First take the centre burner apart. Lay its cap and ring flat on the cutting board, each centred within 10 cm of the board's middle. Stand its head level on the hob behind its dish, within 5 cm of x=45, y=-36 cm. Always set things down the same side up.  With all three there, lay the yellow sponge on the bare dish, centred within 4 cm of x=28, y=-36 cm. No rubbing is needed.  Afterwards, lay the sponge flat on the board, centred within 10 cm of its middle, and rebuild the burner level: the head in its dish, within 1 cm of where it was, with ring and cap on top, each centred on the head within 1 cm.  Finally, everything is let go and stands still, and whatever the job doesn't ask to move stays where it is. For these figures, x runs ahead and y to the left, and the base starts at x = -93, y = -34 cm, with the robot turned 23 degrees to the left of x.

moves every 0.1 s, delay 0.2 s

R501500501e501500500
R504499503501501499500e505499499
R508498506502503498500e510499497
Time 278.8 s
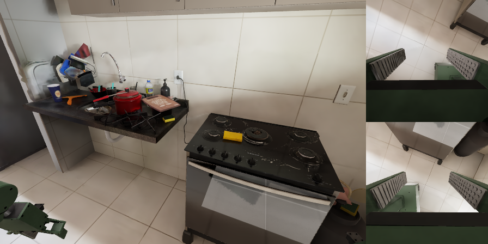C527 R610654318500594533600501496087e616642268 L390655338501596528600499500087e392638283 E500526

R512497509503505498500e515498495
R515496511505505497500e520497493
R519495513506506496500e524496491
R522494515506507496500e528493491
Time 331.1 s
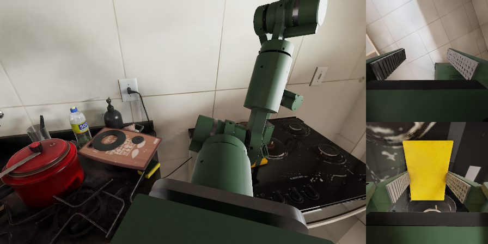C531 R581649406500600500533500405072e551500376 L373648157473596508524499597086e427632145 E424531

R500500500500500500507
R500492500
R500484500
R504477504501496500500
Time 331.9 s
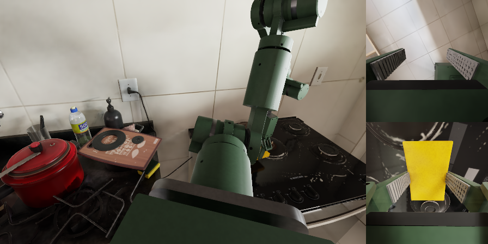C531 R583639409499600500541500409071e548497373 L373648157473596508524499597086e427632145 E424531

R529500534500469500500
R526500532500470500500
R526500531500471500500
R522502527500476500500
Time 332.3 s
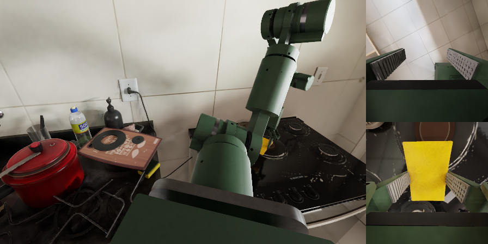C531 R594638420500600500572500431071e556502376 L373648157473596508524499597086e427632145 E424531

R519504524500479500500
R512513515500487501500
R505521507500494501500
R501518503
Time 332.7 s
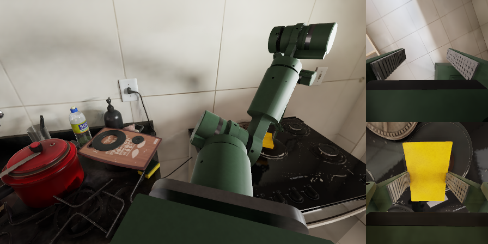C531 R604639433500600499594500465071e566513381 L373648157473596508524499597086e427632145 E424531

R499512500
R500506500
R500501500
hold
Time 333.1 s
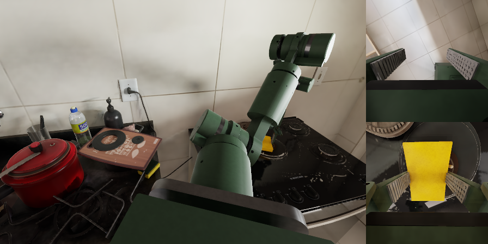C531 R605646434500600499595500469071e568517383 L373648157473596508524499597086e427632145 E424531

hold
R500500500500500500514
R500500500500500500514
R500494500500500500511
R500489500
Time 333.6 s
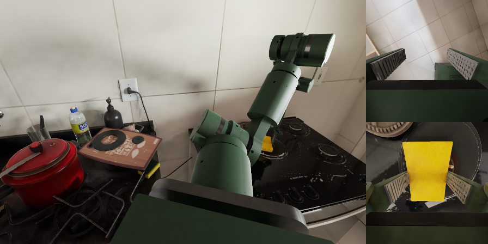C531 R605646434499600499595500469077e568517383 L373648157473596508524499597086e427632145 E424531

R500485500
R500482500
R501485501
R501489501
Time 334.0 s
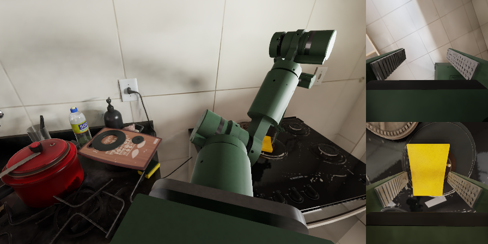C531 R605641434499600499595500469083e567515382 L373648157473596508524499597086e427632145 E424531

R500494500
hold
hold
hold
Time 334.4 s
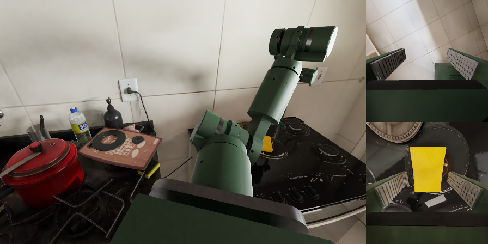C531 R605637434499600499595500469083e566514381 L373648157473596508524499597086e427632145 E424531

R501504500
R501508500
R499512500501500499500
R499515500
R499515499
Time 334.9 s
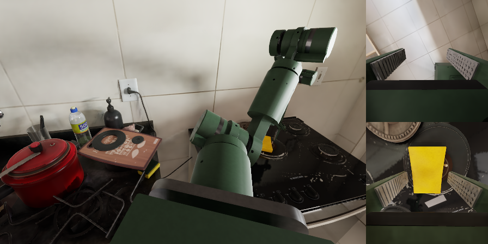C531 R605639434500600500595500469083e567515381 L373648157473596508524499597086e427632145 E424531

R499515499
R500511500
R500507500
R500504500
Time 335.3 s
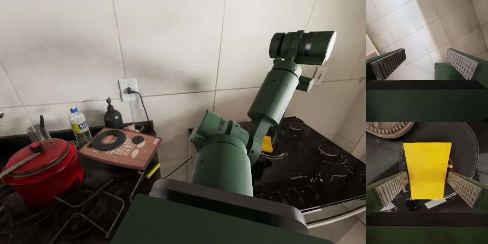C531 R605645434501600500595500469083e568516382 L373648157473596508524499597086e427632145 E424531

hold
hold
hold
R499499500500500500495
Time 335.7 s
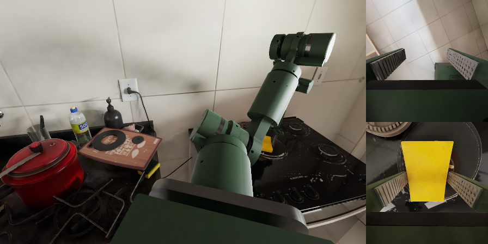C531 R605647434501600500595500469083e568517383 L373648157473596508524499597086e427632145 E424531

R499498500500500500495
R500499500500500500495
R500500500500500500493
R500500500500500500493
R500500500500500500493
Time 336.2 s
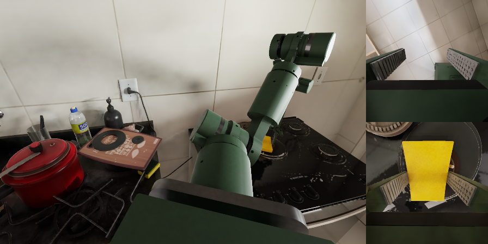C531 R605646434500600500595500469078e568517383 L373648157473596508524499597086e427632145 E424531

R500500500500500500493
R500500500500500500495
R500500500500500500493
R500500500500500500507
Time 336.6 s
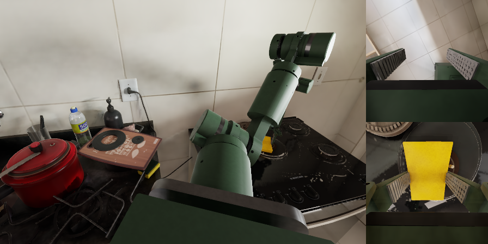C531 R605646434500600500595500469071e568517382 L373648157473596508524499597086e427632145 E424531

R500492500500498500500
R500484500501496500500
R501475500501494500500
R500469500500493500500
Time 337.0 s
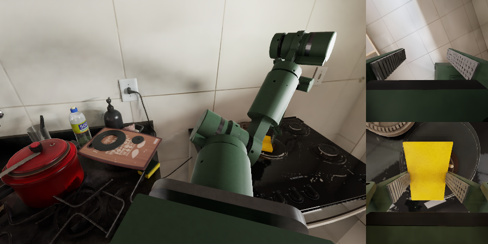C531 R605644434500600500596500471071e568516382 L373648157473596508524499597086e427632145 E424531

R492463500500491499500
R484458500501488499500
R468464499501486500500
R452471498500485500500
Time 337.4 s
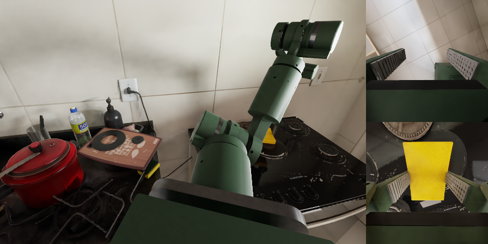C531 R602630433500600501599500484071e564508377 L373648157473596508524499597086e427632145 E424531

R444478497500485499500
R438483496501485499500
R438485496501485500500
R438485496500485500500
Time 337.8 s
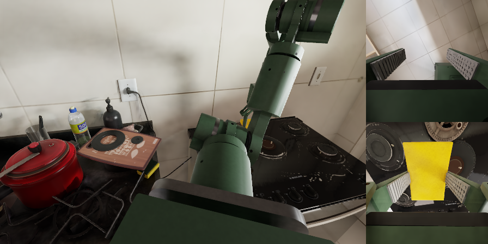C531 R584619433500600501600500504071e555499370 L373648157473596508524499597086e427632145 E424531

R437485496500485499500
R439485496501486499500
R438485494501485500500
R439486492500485500500
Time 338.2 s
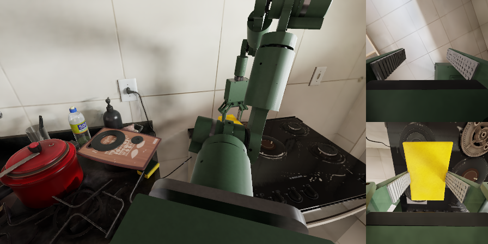C531 R556613431500600502596499527071e543491363 L373648157473596508524499597086e427632145 E424531

R439488490500485499500
R437489487500485499500
R439490483500485500500
R439491480501485500500
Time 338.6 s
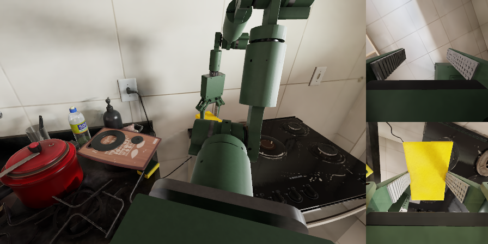C531 R528607428500600503588499548071e532487358 L373648157473596508524499597086e427632145 E424531

R440493477501485500500
R443494474500485499500
R444496469500484499500
R445498466501484500500
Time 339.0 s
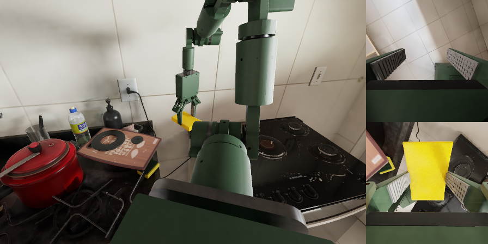C531 R501603420499600504574498567071e523484351 L373648157473596508524499597086e427632145 E424531

R448500463501485500500
R449501460500485499500
R451501460500486499500
R451502459501486500500
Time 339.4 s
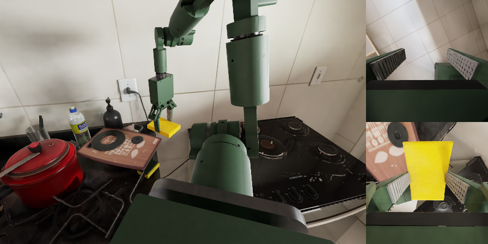C531 R474602403499600504554497584071e513483342 L373648157473596508524499597086e427632145 E424531

R455503462501486500500
R460503466500488500500
R470514475500491500500
R479525482500494499500
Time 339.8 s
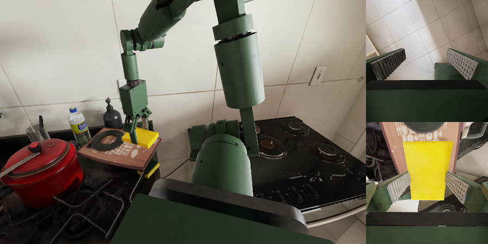C531 R453602386498600504535497594071e504484335 L373648157473596508524499597086e427632145 E424531

R490527490500497499500
R499525497
R501518499
R501512499
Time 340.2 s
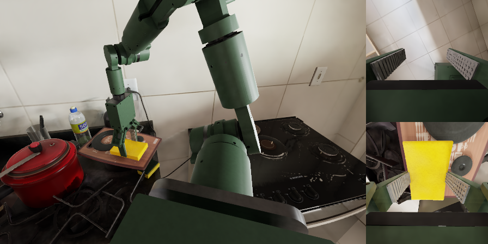C531 R446611380498600505527496596071e498486334 L373648157473596508524499597086e427632145 E424531

R500506499
hold
hold
hold
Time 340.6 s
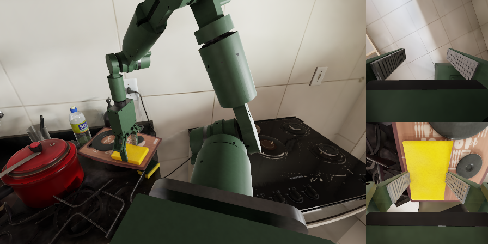C531 R446616380498600505527496596071e495486336 L373648157473596508524499597086e427632145 E424531

R500500500500500500514
R500500500500500500514
R500490500500500500511
R500480500
R506470507500502501500
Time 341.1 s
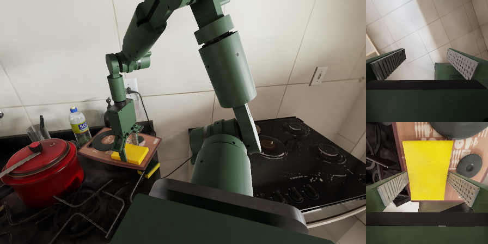C531 R446615380498600504527496596082e496486335 L373648157473596508524499597086e427632145 E424531

R513464512500505501500
R529477526501511501500
R544492539502517501500
R550497542501519502500
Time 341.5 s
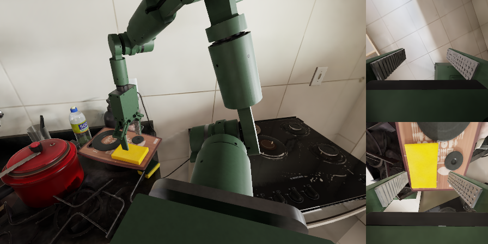C531 R451603384498600504533496594083e503484334 L373648157473596508524499597086e427632145 E424531

R552498543501519502500
R551498542501519501500
R553499543501520501500
R554501542501520501500
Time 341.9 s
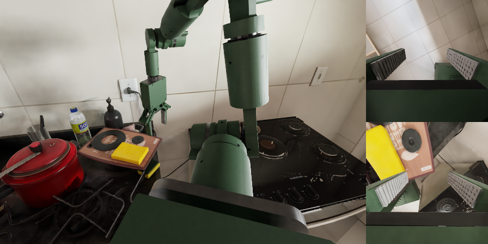C531 R473602402498600507558495581083e512483338 L373648157473596508524499597086e427632145 E424531

R554502540501519501500
R555503538501519501500
R557505538501520502500
R557507537502520502500
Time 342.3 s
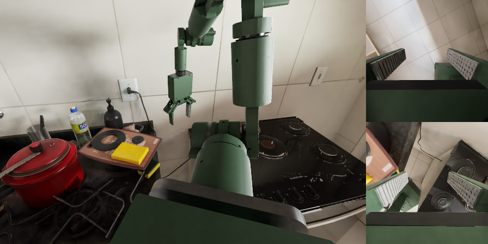C531 R497602420499600509579495561083e518484347 L373648157473596508524499597086e427632145 E424531

R556508534501519501500
R558509533501520501500
R558511532501520501500
R560512531501519501500
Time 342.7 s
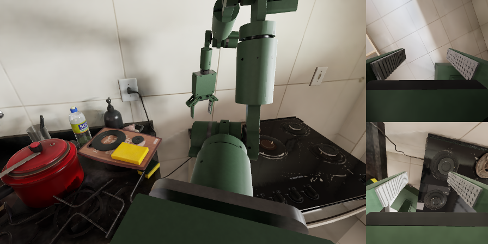C531 R522605436500599512594496534083e525486358 L373648157473596508524499597086e427632145 E424531

R561512531501519501500
R560513530501520501500
R559514529501519501500
R560515529501519501500
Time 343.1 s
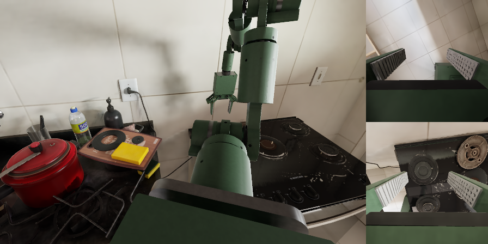C531 R549610450503599513600497505083e533492371 L373648157473596508524499597086e427632145 E424531

R559515528502519501500
R561515529502519501500
R560515529501519501500
R552524525501517500500
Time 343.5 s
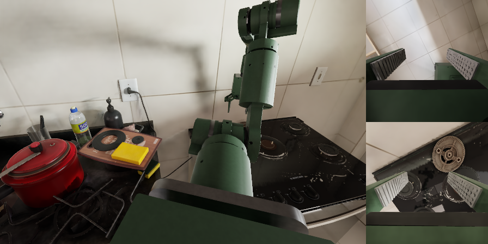C531 R572615461505599515598498479083e542501383 L373648157473596508524499597086e427632145 E424531

R547533523501515500500
R527538513500509500500
R511542505500503500500
R503531501
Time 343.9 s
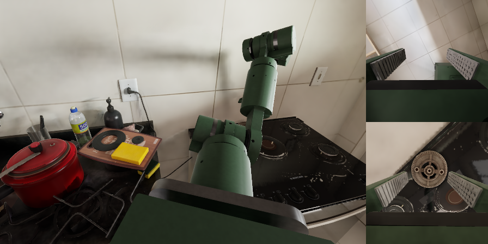C531 R597627473508599515588500453083e553521396 L373648157473596508524499597086e427632145 E424531

R500521499
R500510499
R499503499
hold
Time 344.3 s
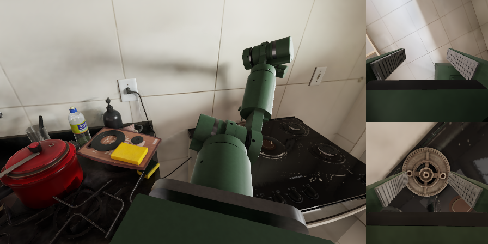C531 R599638474508599515588500452083e555527399 L373648157473596508524499597086e427632145 E424531

hold
hold
R499503501500500500470
R498506501500500500470
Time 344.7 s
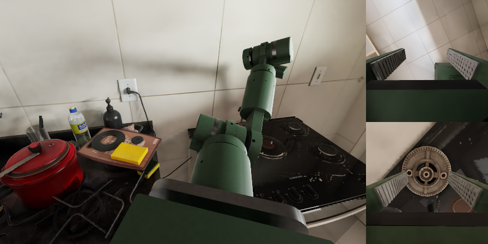C531 R598639473508599515588500452083e555528399 L373648157473596508524499597086e427632145 E424531

R498509500500500500478
R499511500
R499510500500500501506
R500507500
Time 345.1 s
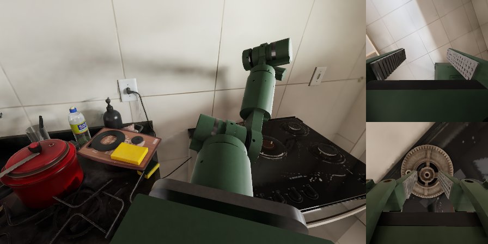C531 R598641474508599515588500452049e555529400 L373648157473596508524499597086e427632145 E424531

R500503500
hold
hold
hold
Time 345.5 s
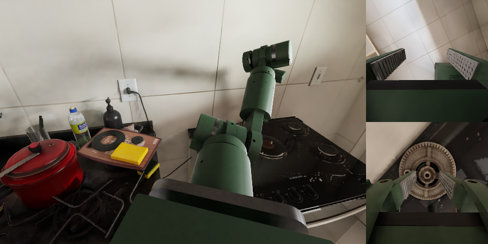C531 R598644474508599515588501452052e556530400 L373648157473596508524499597086e427632145 E424531

hold
R500500500500500500493
R500501500500500500493
R500501500500500500485
R500500500500500500485
R500500500500500500485
R500500500500500500485
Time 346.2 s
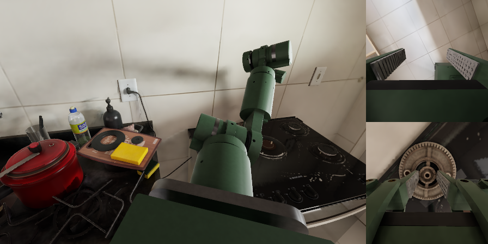C531 R598644474508599515588500452040e556530400 L373648157473596508524499597086e427632145 E424531

R500500500500500500493
R500493500500500500493
R500486500500500500493
R502478498
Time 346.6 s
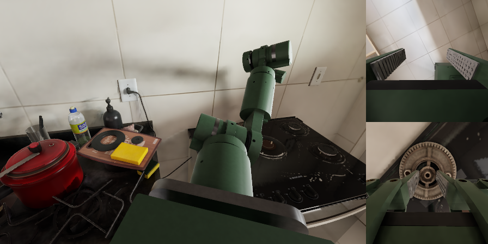C531 R598643474508599515588501452038e556529400 L373648157473596508524499597086e427632145 E424531

R503474495
R508482481
R512491467
R514496458
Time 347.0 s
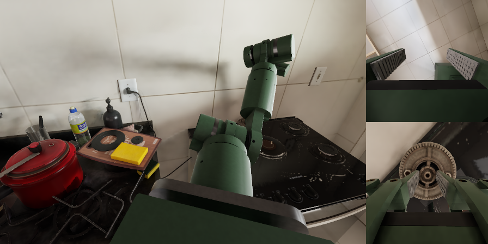C531 R599635471508599515588500452039e555524397 L373648157473596508524499597086e427632145 E424531

R517498453
R516499455
R515499458
R513499462
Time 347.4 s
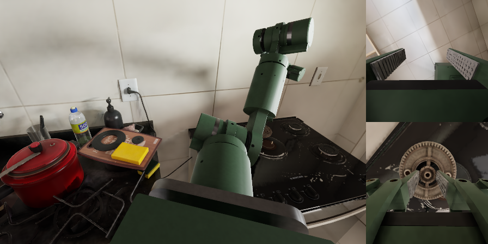C531 R605634452508599515588500452039e558513387 L373648157473596508524499597086e427632145 E424531

R511499468
R508506480
R504513488
R501512494
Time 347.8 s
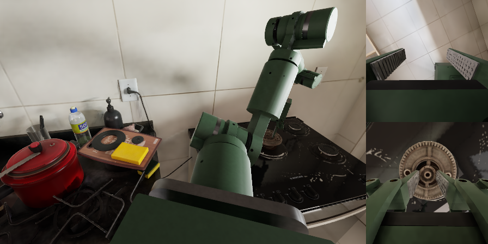C531 R611634437508599515588500452039e561507378 L373648157473596508524499597086e427632145 E424531

R500509499
R500505501
hold
hold
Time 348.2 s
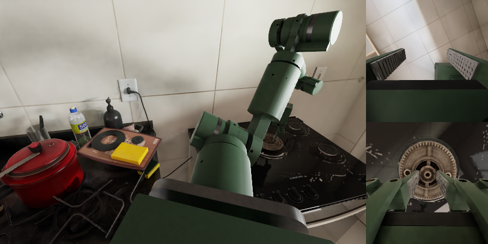C531 R611638435508599515588500452039e563508377 L373648157473596508524499597086e427632145 E424531

hold
R501503499
R502506498
R501506499
R500505500
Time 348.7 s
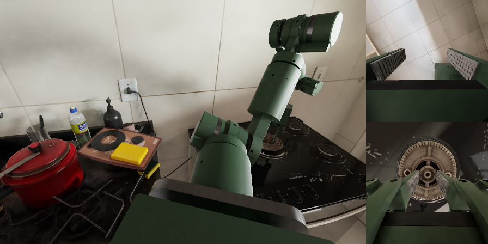C531 R612639435508599515588500452039e564508377 L373648157473596508524499597086e427632145 E424531

R500503500
hold
hold
hold
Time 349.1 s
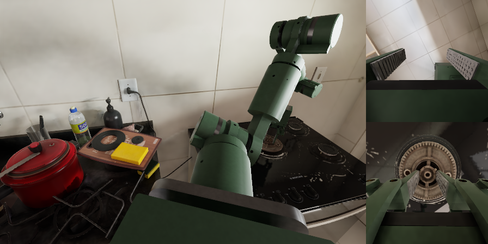C531 R612641434508599515588501452039e564509377 L373648157473596508524499597086e427632145 E424531

hold
R500500500500500500516
R500500500500500500516
R500500500500500500513
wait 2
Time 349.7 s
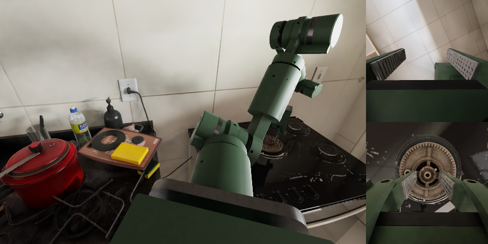C531 R612641434508599515588501452050e564509377 L373648157473596508524499597086e427632145 E424531

hold
R500491500499499500500
R500482500499498500500
R499469500500496499500
R497460500500495499500
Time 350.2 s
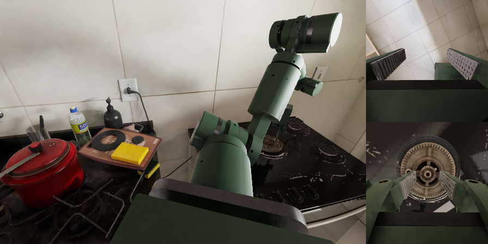C531 R612640434507599514588500452052e564508377 L373648157473596508524499597086e427632145 E424531

R482456500499493500500
R467455499499492500500
R453469497499492499500
R441482497499492500500
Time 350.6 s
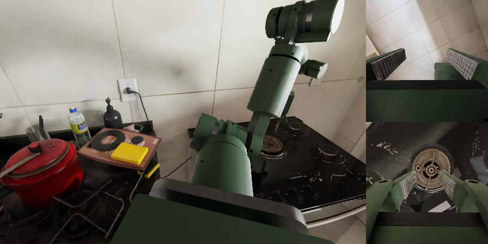C531 R606622434506599514592500461052e556500372 L373648157473596508524499597086e427632145 E424531

R438487496499492500500
R437488496499493500500
R438488496499493500500
R437488496499492500500
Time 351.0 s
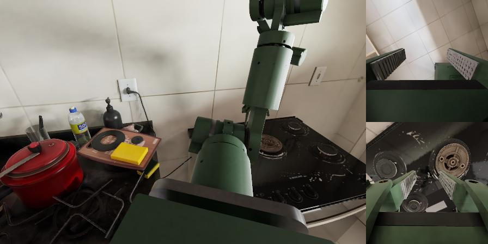C531 R580613433504599513596499473052e541491365 L373648157473596508524499597086e427632145 E424531

R438489496499493500500
R437489496499492499500
R436490495499492499500
R436491494499492500500
